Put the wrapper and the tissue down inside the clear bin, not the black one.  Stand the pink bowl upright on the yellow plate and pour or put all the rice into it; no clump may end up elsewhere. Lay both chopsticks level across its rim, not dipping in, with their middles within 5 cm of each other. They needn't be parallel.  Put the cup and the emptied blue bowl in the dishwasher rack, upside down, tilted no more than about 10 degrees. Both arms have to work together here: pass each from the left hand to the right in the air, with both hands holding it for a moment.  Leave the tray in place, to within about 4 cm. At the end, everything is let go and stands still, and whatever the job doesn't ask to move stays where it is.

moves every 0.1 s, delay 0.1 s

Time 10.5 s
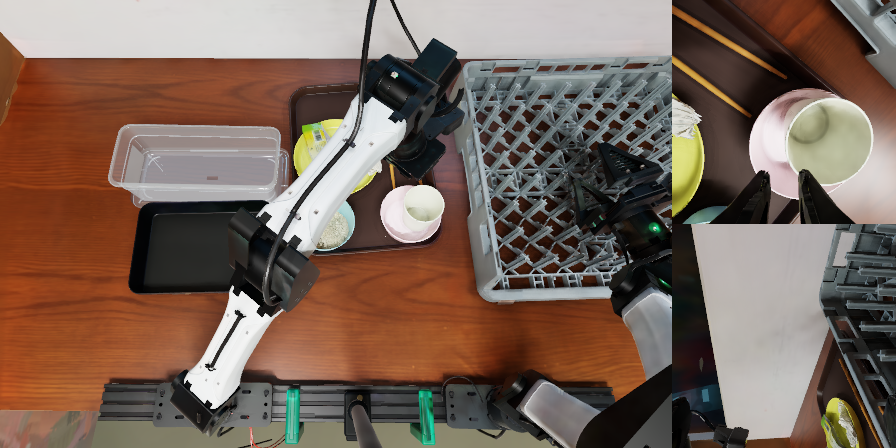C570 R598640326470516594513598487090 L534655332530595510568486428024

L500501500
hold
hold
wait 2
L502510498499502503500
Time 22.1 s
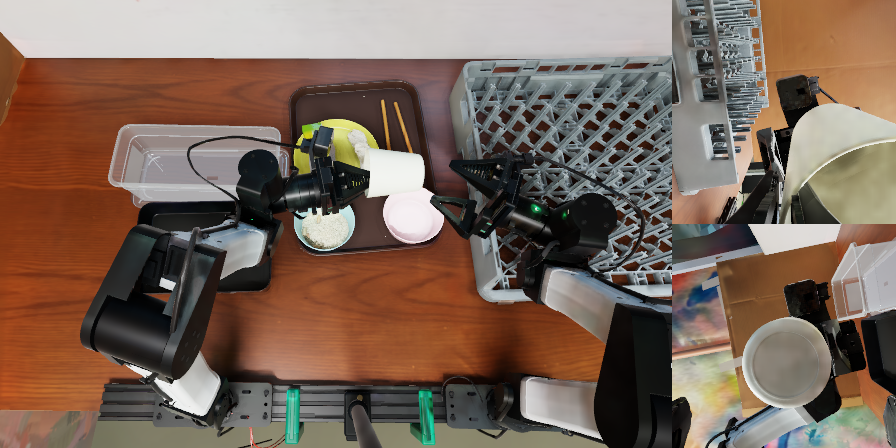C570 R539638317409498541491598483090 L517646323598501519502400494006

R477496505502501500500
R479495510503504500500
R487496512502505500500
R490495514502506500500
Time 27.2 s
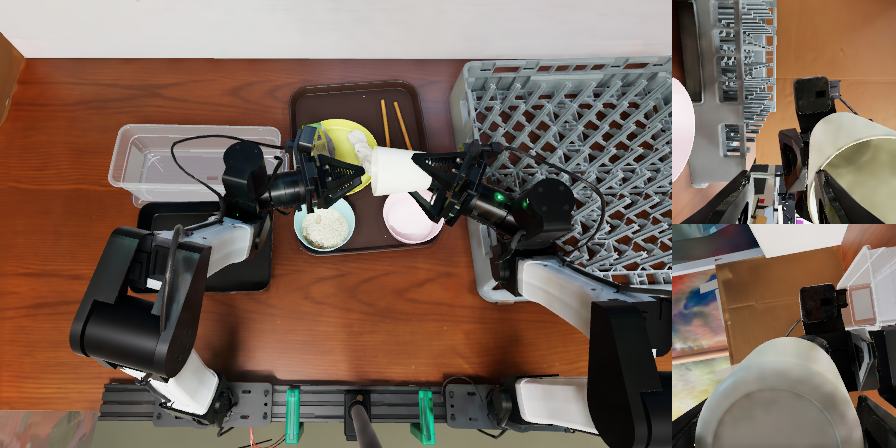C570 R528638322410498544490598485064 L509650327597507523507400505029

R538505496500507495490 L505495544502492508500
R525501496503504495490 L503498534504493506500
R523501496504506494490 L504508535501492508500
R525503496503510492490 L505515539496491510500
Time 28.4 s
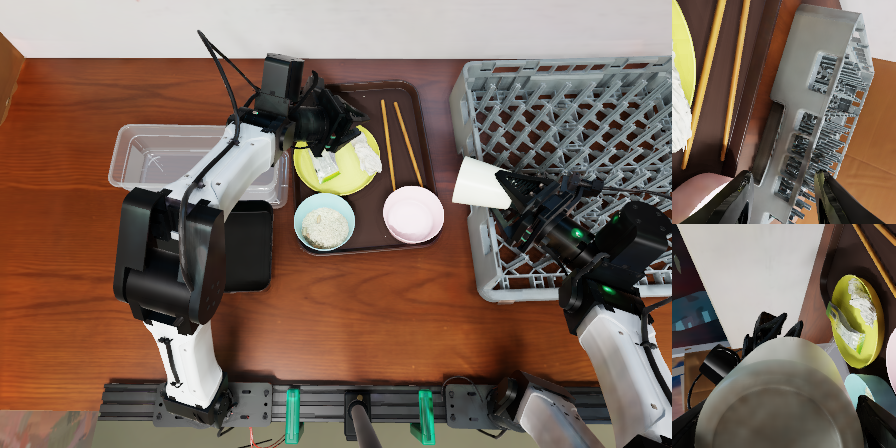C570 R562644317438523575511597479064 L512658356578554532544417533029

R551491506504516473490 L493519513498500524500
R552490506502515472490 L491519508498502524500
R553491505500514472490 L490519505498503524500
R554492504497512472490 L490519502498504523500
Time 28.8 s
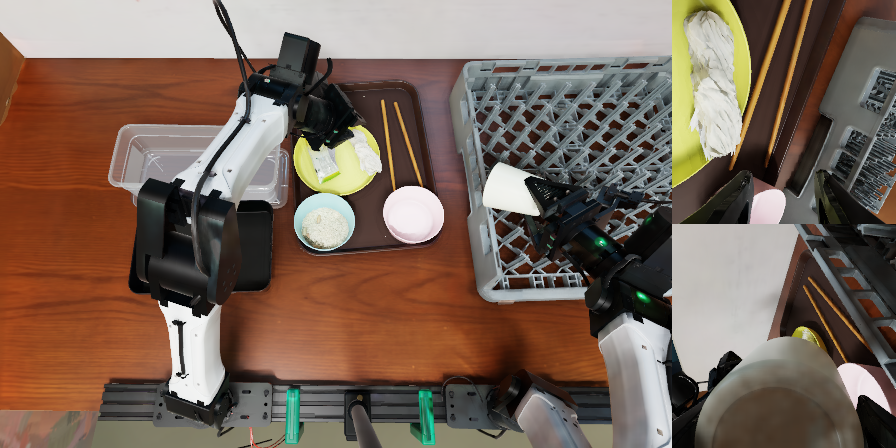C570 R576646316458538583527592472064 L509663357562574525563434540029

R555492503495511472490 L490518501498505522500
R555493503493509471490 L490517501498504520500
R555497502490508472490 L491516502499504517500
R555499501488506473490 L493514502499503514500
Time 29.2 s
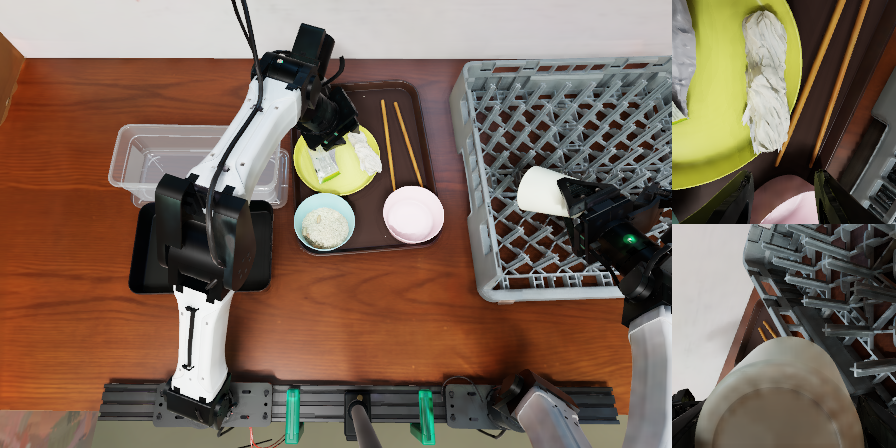C570 R591645315478553582544580460064 L506666354546587517577451540029

R556499501486505474490 L494513502499503511500
R556499500485504475490 L497511503500502508500
R556499499483502476490 L499509504501501505500
R556499498482501477490 L500508503501500503500
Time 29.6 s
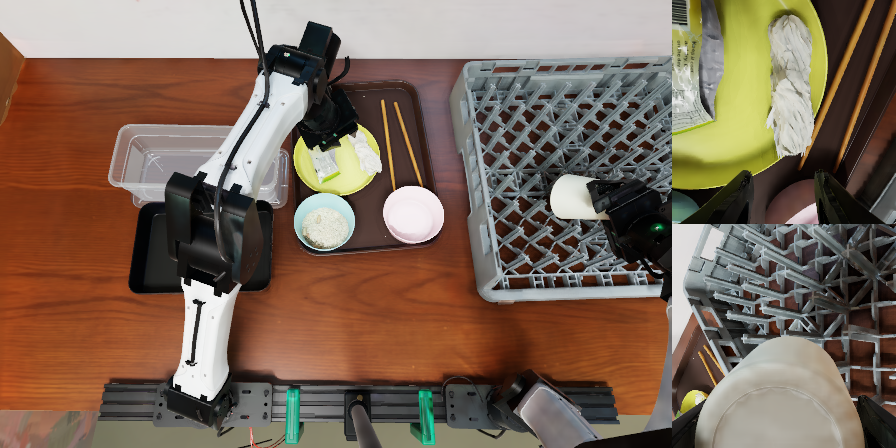C570 R605647313495569572558561446064 L504668354539591514583459538029

R556499498481500478490 L501508502
R554500497480499479490 L501508502
R551500496481499481490 L501508501
R542500497485499485490 L501508501
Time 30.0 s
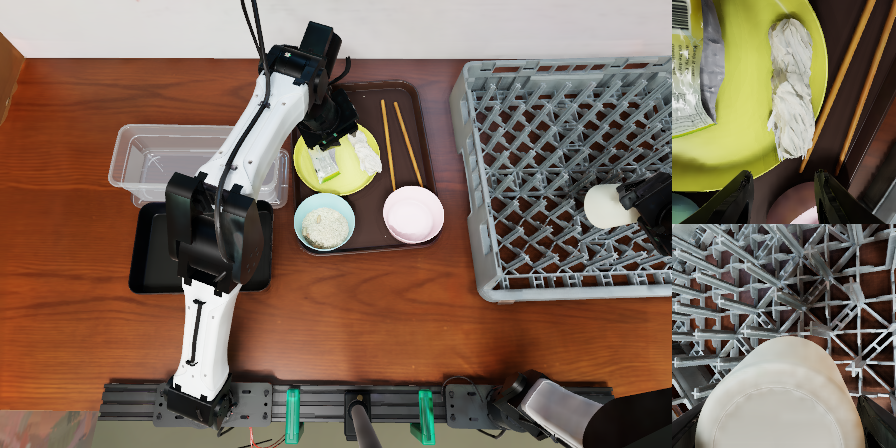C570 R619647312508582556568537436064 L504668354538591515583459538029

R536499497487500487490 L500507501
R532499497489500489490 L500505501
R529499498490500491490 L500503500
R526500498491501493490
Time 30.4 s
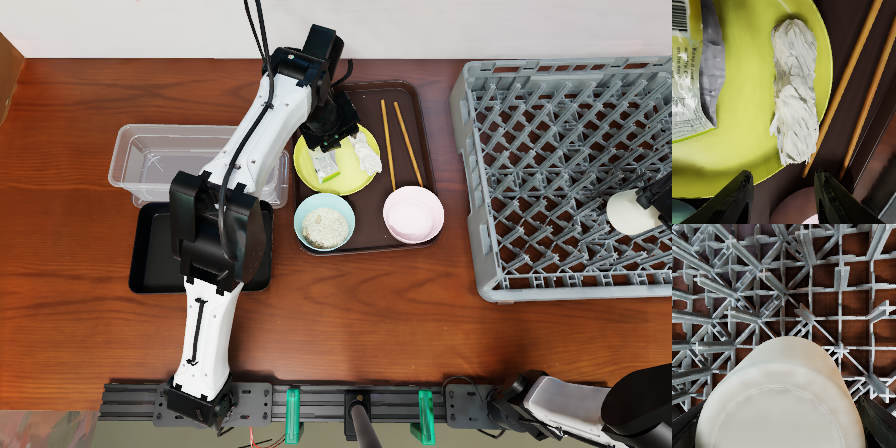C570 R627648312516588546573521434064 L504670354537592514584461538029

R521500499493501494490
R519499499494501495490
R518499499494501496490
R519499500494501496490
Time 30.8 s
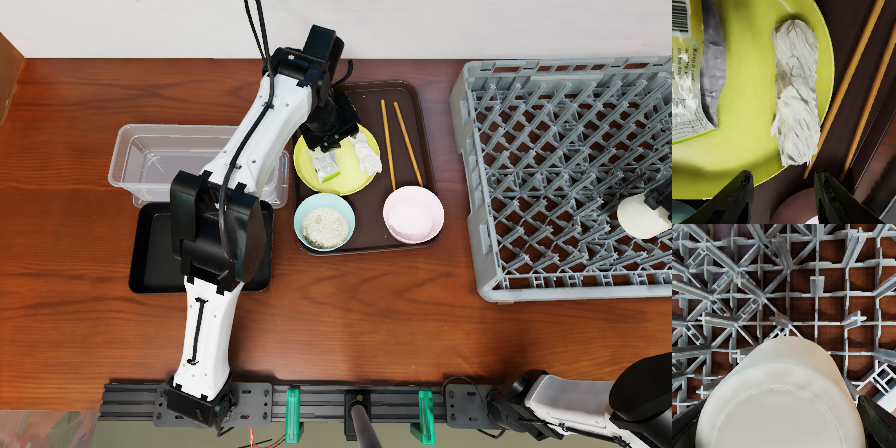C570 R631648311520590540574513434064 L504670354537592514584461538029

R519500499494501496490
R518500499495501496490
R515500499496502497490
R512500500497502498490
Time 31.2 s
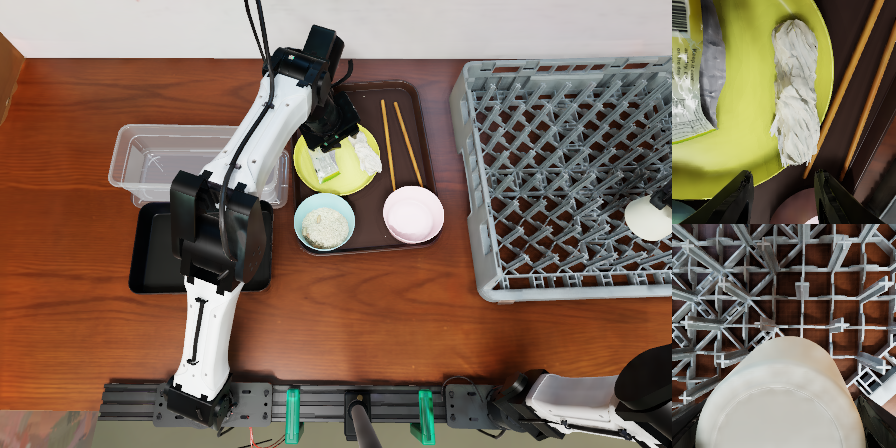C570 R634648311523591536575507434064 L504670354537592514584461538029

R511499500
R510499501
R510499501
R507500501
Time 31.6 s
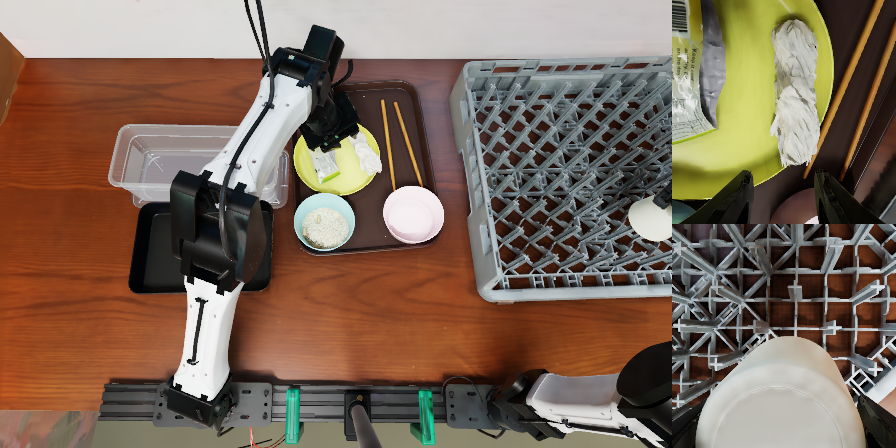C570 R635648311524591534575506434064 L504670354537592514584461538029

R504500500
hold
hold
hold
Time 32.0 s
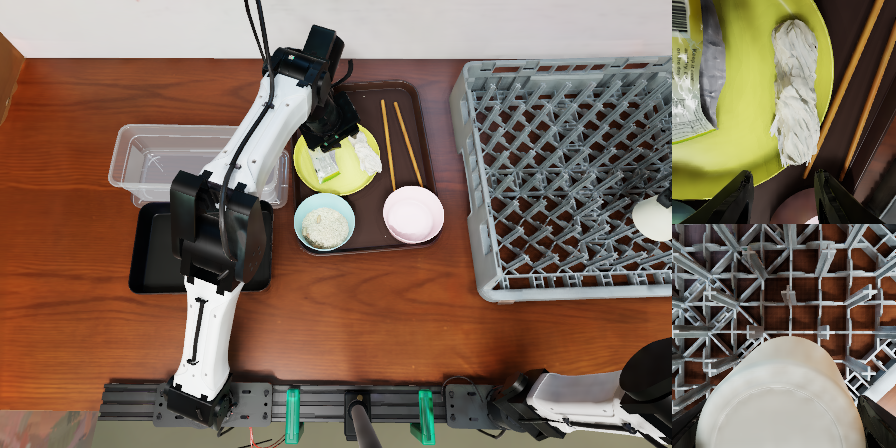C570 R637648311525591533574505433064 L504670354537592514584461538029

hold
hold
R499512501 L505508502500499500523
R499523502501501501490 L511518504500497500523
R498538500 L516530504498495501511
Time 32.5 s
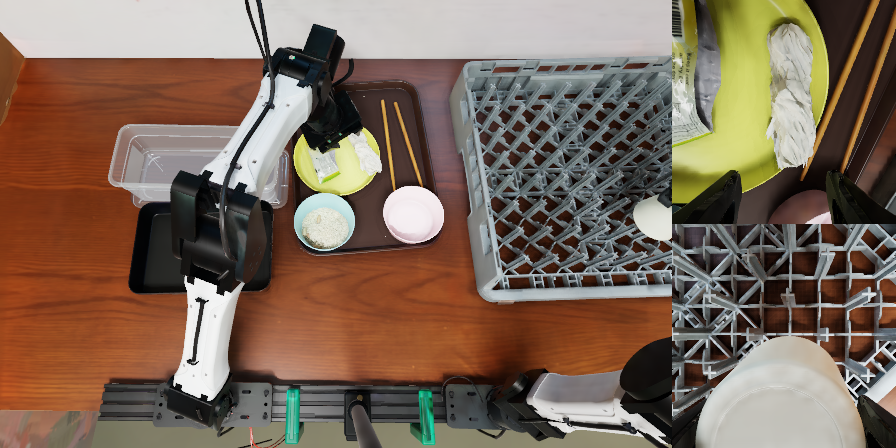C570 R638648311526590535574505433064 L506669356538591517583459537046

R493551496499501503490 L517543501495494502500
R492540495498501504490 L509539498494495502500
R492539495498500504490 L504534498495495502500
R494536497 L502527500497496502500
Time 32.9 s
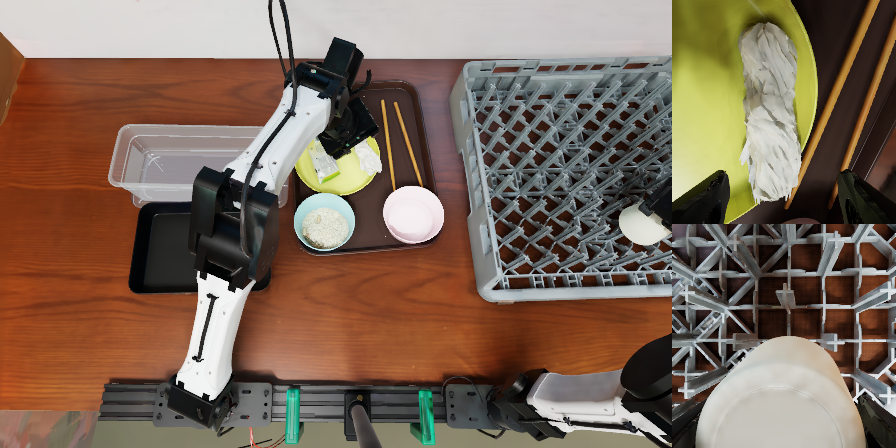C570 R638659312526590535574505433064 L512677357537591518582459540052

R493538496499500503490 L503526501497497502500
R491537494497500504490 L503530498496498502500
R492531495498500504490 L503528498496499502500
R493526496499500503490 L501523498497499502500
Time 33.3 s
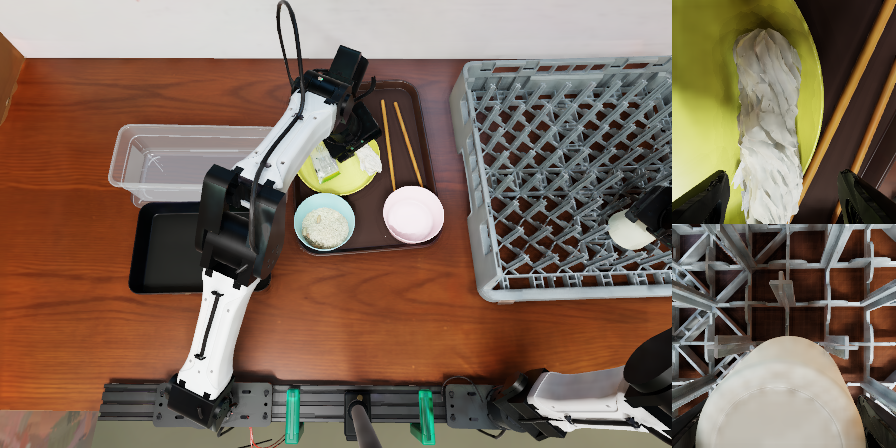C570 R638667312526590535574505433064 L514682359537591519581459542052

R493522496 L500520498497499502500
R492521495499500503490 L500517499497499501500
R492520495499500503490 L500517499497499501500
R492520495499500503490 L500516500
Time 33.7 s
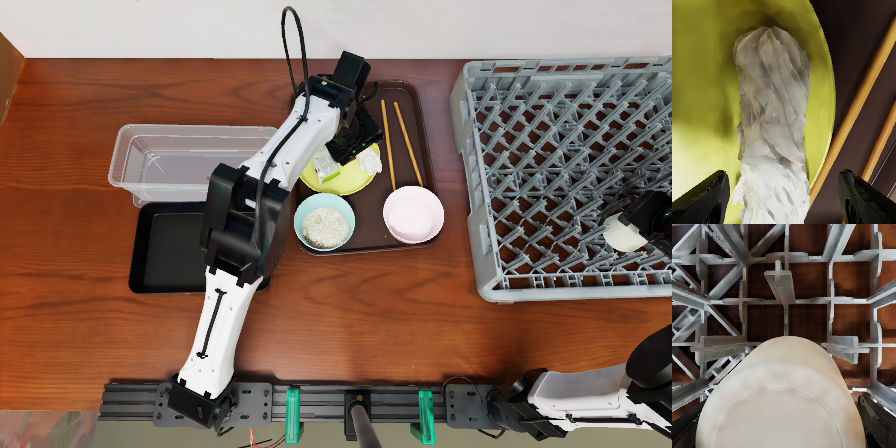C570 R638671312526590535574505433064 L514686359536592518581460543052

R492520496499500503490 L501515501
R492520496499500503490 L502514501
R492517495499500503490 L502512500
R492514495499500503490 L501510500
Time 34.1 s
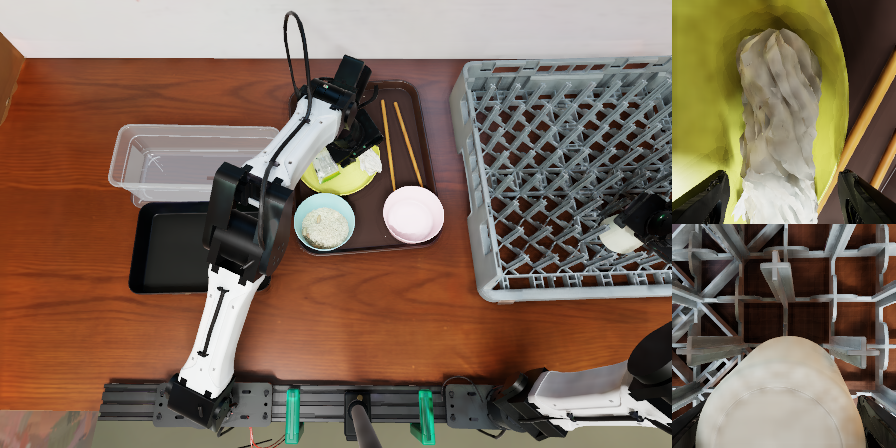C570 R638674312526590535574505433064 L515688359536592518581460543052

R492511496 L500507500
R493511496 L500506501
R493511496 L500507501
R492511496499500503490 L500506500
R493508496 L500502501
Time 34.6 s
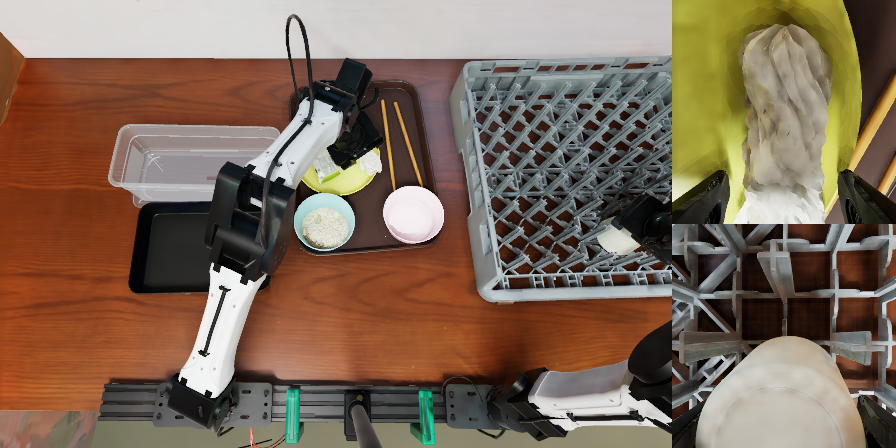C570 R638676311526590535574505433064 L515690358535592517581461544052

R496505499
R497503500
R497502500
R497502500
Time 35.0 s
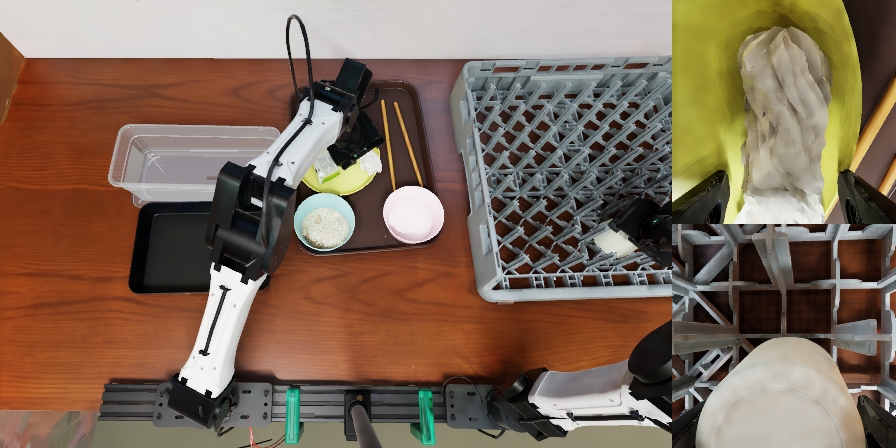C570 R637677311525590534574505432064 L515690359535592517581461544052

R497502500
R497502500
R497502500
R497502500
R497502500
R498502499
R498502499
R498502499
R498502499
R498502499500500501516 L500501500500501500460
R497502500500500501516 L499501500500500500460
R498501500500500500512 L500499500500500500468
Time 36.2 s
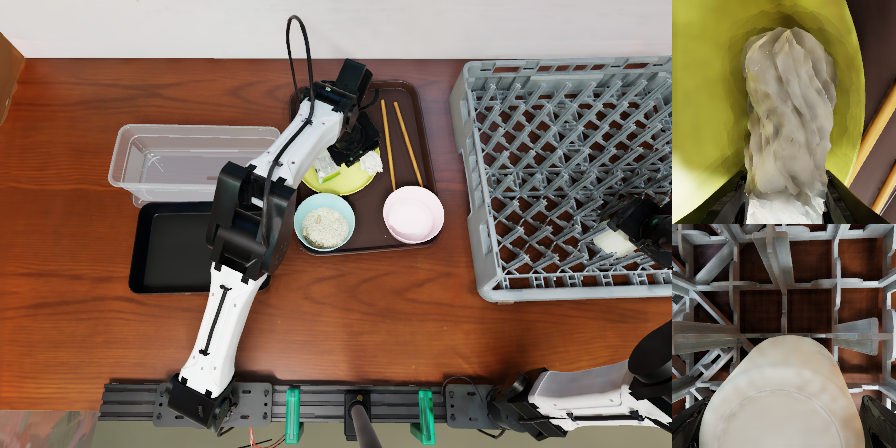C570 R637677311525590535573506432073 L515691359535592517581461544028

L500500499500500500477
R501500498 L500500499500501500477
R501500498 L500500499500501500477
R501488498 L500489499
R501476498 L500478499
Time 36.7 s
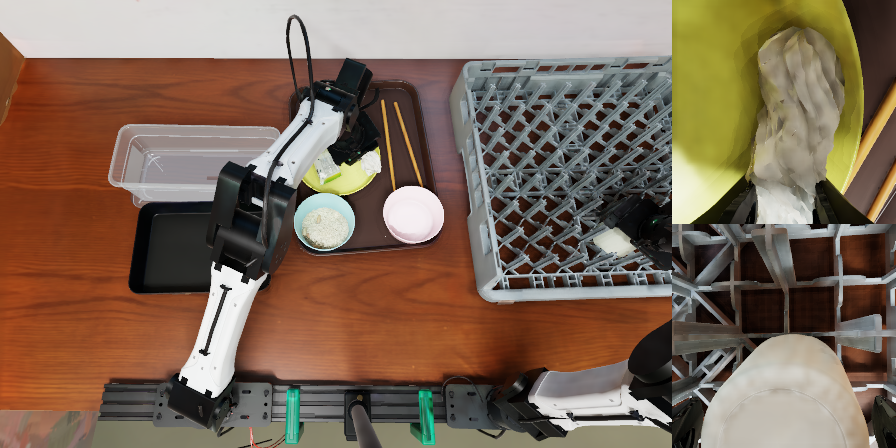C570 R637677311525590535572507431079 L515691359535592517581461544024

R502459500 L500463501501499499490
R504444503501499497500 L502451505503498498490
R499435510503494495500 L500435506505491497490
R494429517506489493500 L498422507506484497490
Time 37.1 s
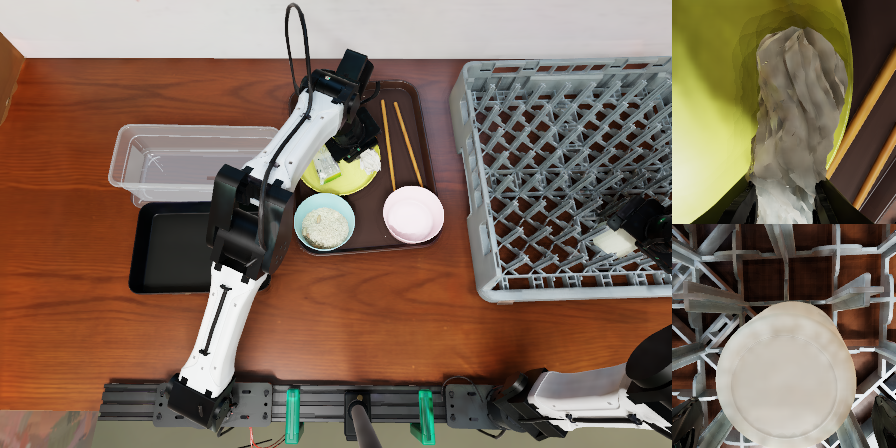C570 R633672307518595527572506431079 L514684357533593513581465546024

R487439522508485492500 L490422504506480497490
R481453524508482492500 L486419506508478497490
R480467520506483493500 L483426504507480497490
R479473519505482494500 L473441503504479498490
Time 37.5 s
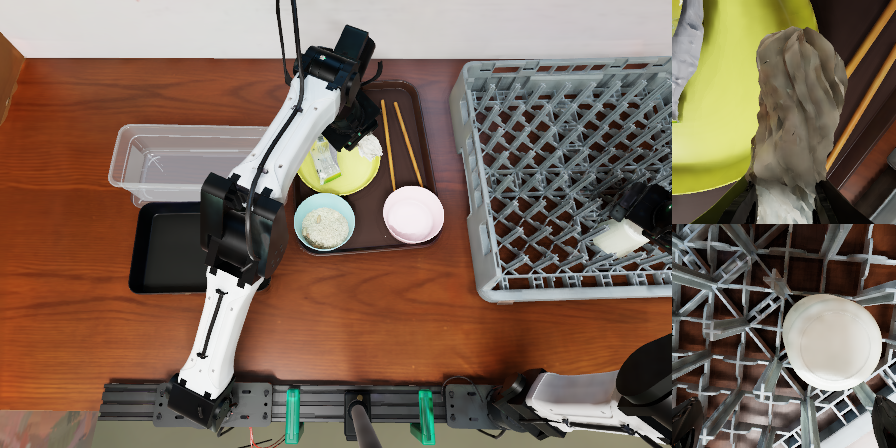C570 R626662310514595529582506443079 L511669357529594518573466559024

R476474518506481495500 L464454500502479499490
R478475517506483495500 L460462500501480500490
R477476516506483496500 L452469497500480501490
R475479514504483496500 L449476494498481502490
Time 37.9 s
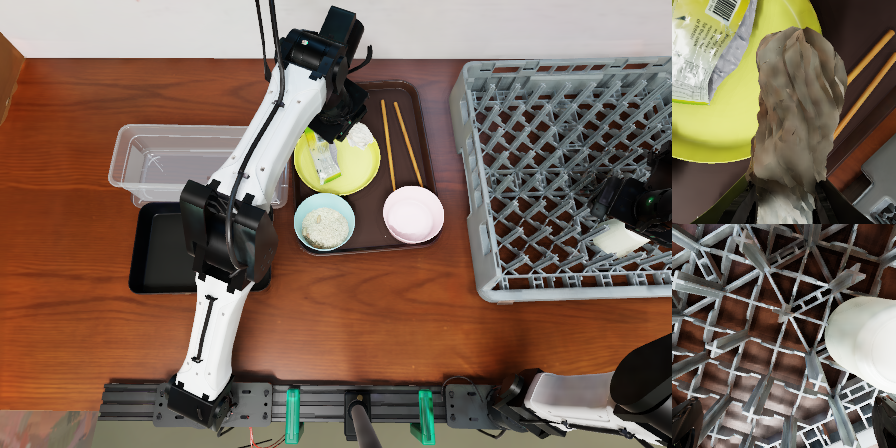C570 R617661313508595531591506459079 L504661356525595521562468572024

R475481514504483496500 L449480492497481502490
R474481515505483496500 L448480492497481502490
R474481514505483497500 L448480491497481503490
R473481513505483498500 L450479491497482503490
